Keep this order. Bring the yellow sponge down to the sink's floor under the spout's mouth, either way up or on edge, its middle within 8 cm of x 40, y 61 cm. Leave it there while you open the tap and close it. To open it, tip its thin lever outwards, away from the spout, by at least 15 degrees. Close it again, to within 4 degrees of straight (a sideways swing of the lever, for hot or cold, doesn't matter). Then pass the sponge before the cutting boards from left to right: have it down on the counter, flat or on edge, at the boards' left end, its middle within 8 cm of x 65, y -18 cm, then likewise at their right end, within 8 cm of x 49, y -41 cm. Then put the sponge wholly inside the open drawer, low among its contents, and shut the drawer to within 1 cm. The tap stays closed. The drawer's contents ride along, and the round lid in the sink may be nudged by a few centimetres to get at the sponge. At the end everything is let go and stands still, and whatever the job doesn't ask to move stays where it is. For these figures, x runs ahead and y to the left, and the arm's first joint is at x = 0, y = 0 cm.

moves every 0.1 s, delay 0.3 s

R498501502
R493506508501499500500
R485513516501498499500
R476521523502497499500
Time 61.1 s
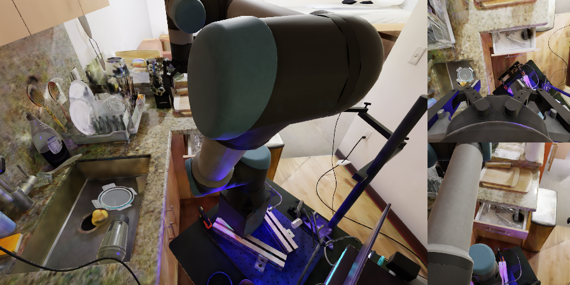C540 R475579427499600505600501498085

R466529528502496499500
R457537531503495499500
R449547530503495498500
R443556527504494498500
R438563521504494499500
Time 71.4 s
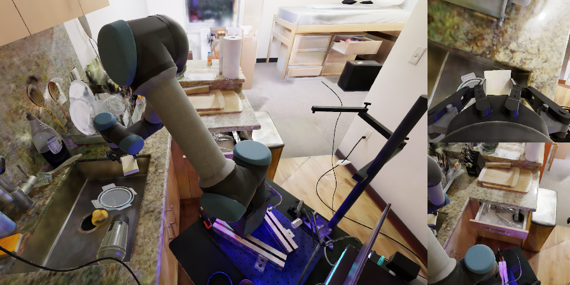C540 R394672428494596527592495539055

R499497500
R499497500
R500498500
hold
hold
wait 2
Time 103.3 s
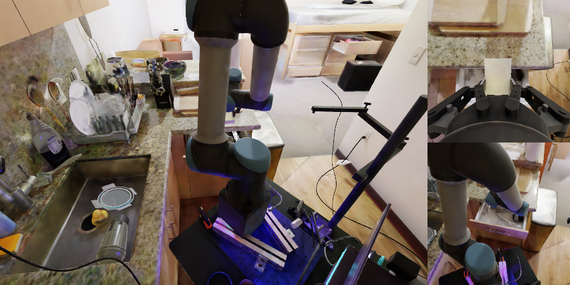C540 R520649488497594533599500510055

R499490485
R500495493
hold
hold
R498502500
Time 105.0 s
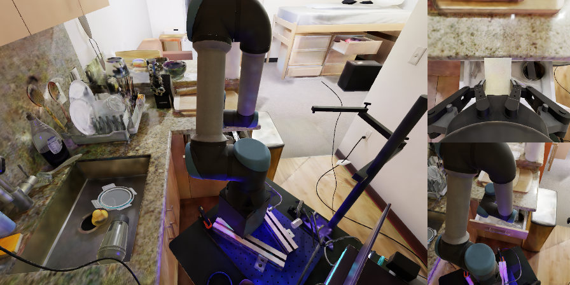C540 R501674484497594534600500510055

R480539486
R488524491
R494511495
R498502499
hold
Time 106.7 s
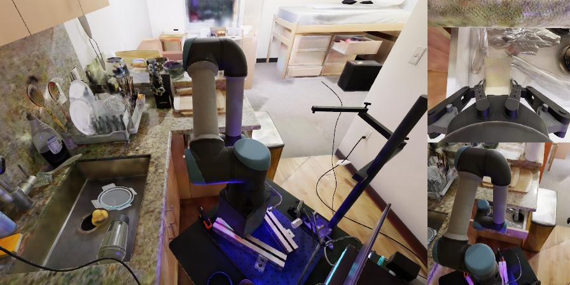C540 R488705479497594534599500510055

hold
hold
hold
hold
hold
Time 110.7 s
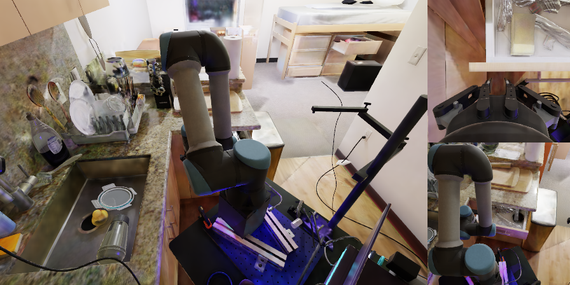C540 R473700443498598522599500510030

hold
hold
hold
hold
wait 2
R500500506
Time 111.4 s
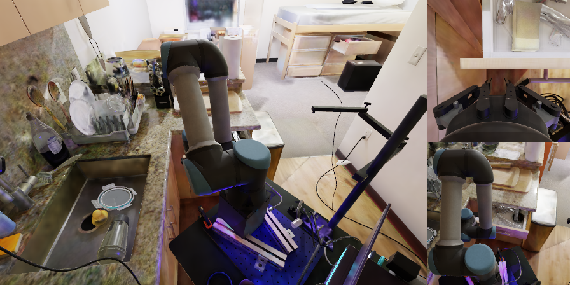C540 R473705442498598521599500510030

R499500512502500500500
R499500517503500500500
R499500512
R499500510502500501500
R499500509
R499500514503500500500
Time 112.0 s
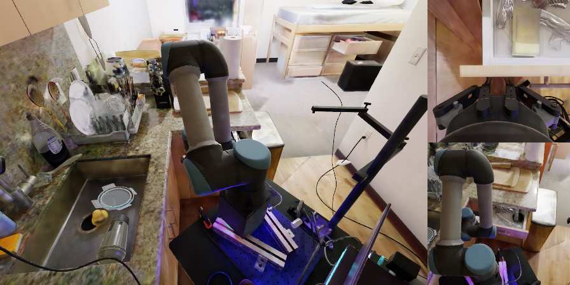C540 R473705446498597523599500510030

R499500516504500500500
R499500518505500500500
R498500518504500501500
R498500518504500500500
R499499518504500500500
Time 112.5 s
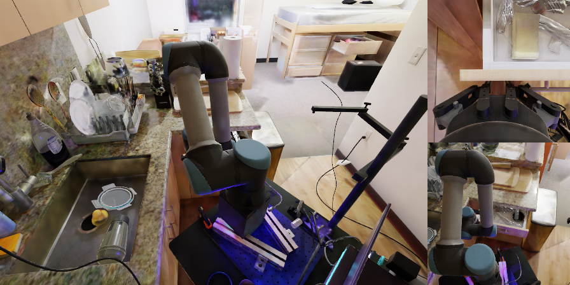C540 R472705451497596527599500510030

R499499516504500500500
R499500516503500501500
R499500517504501501500
R499500519504500500500
R499500518504500500500
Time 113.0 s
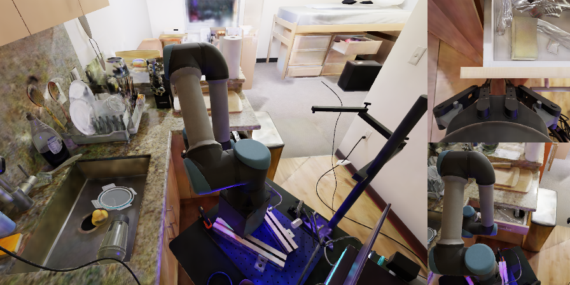C540 R471705458497595532599500510030

R499500518504500500500
R499500518504501500500
R499500517504500500500
R499500516504500500500
R499500516504500501500
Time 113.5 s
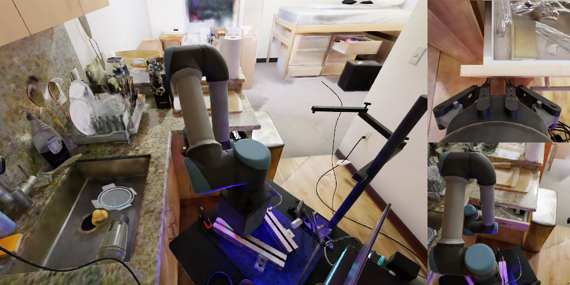C540 R471706466496593538600500510030

R498500518504500500500
R498500518504500500500
R499500518504500500500
R499500517504500501500
R499500516503500501500
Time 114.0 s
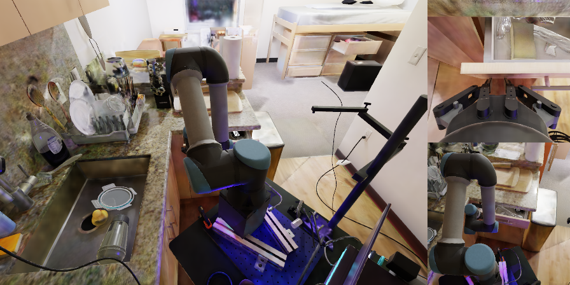C540 R470706473496590543600500510030

R499500516503500500500
R499500517504500500500
R499500518504500500500
R498500518504500500500
R499500518504500500500
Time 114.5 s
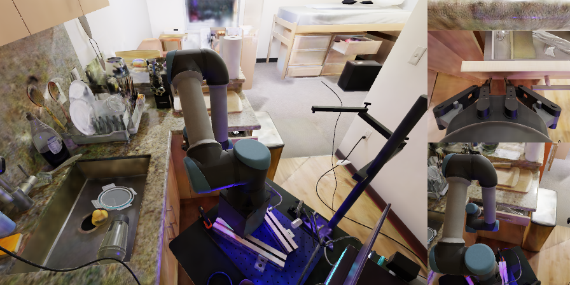C540 R469706480495588548599500510030

R499500518504500500500
R499500516504500501500
R499500516503500501500
R499500516503500500500
R499500518503500500500
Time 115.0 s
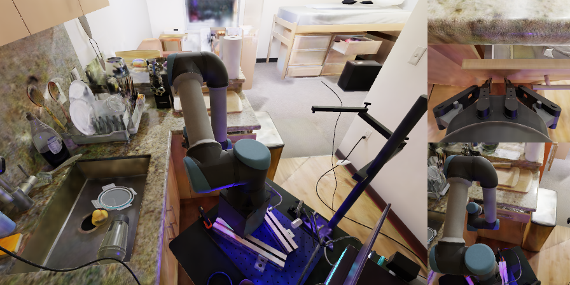C540 R468706488495585553599500510030

R499500518
R499500517503500500500
R499500517
R499500516503501500500
R499500514
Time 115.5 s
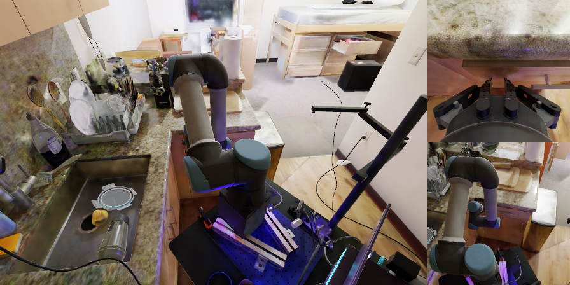C540 R468706495494582556599500510030

R499500512
R500500509
R500499507
R500499504
R500499504
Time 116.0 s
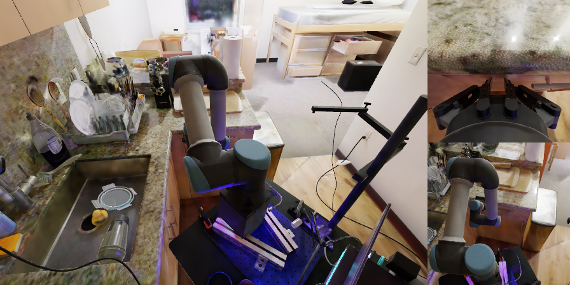C540 R467707501494581559600500509030

R501492493
R503486483
R506472465500500500540
R507464456500500500540
R509457448500500500540
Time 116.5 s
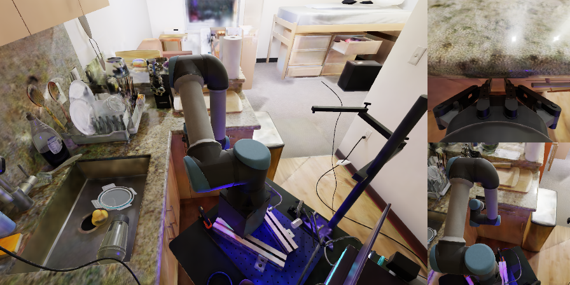C540 R467706501494581558600500509030

R510456449501500500540
R510463459501500500530
R507471469501500500517
R503485485500500500505
R501492494
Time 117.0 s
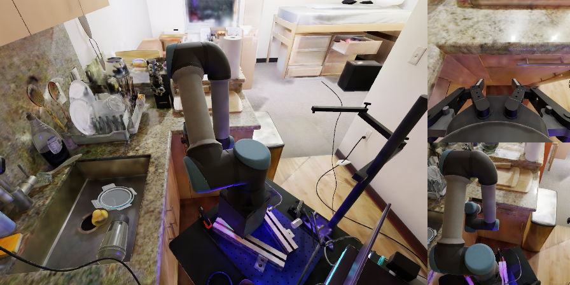C540 R471691481495581558600500509074

R500497500
R500497500
R500497500
R500498501
hold
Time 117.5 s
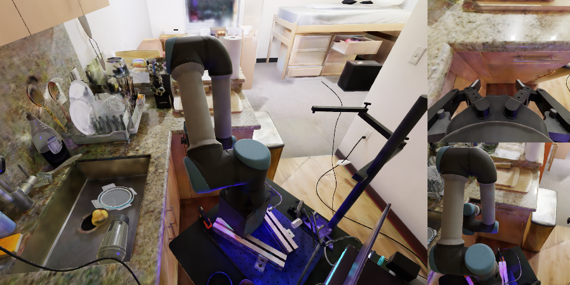C540 R472686475495581558600500509085

hold
hold
hold
hold
hold
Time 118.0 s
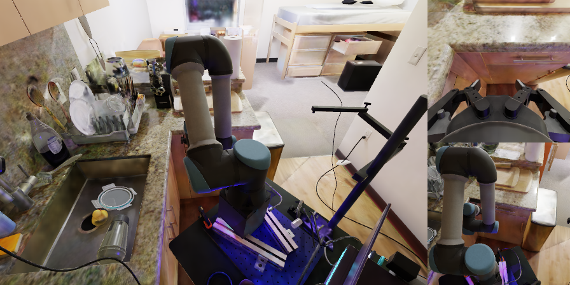C540 R472685475494581558600500509085

hold
hold
hold
hold
hold
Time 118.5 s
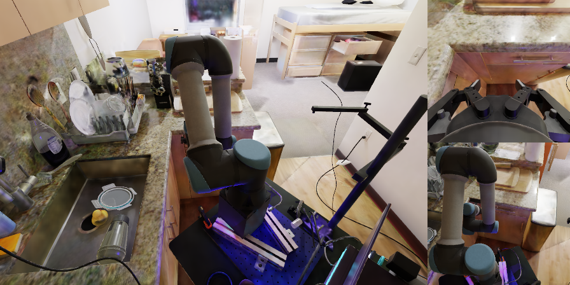C540 R472685475494581558600500509085

hold
hold
hold
hold
hold
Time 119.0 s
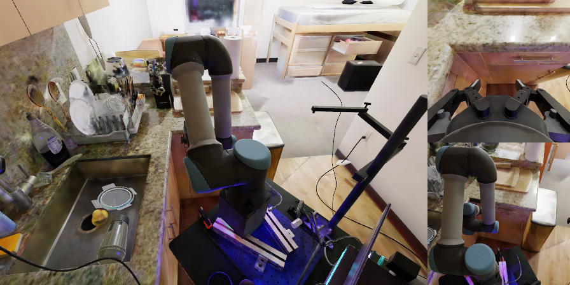C540 R472685475494581558600500509085

done
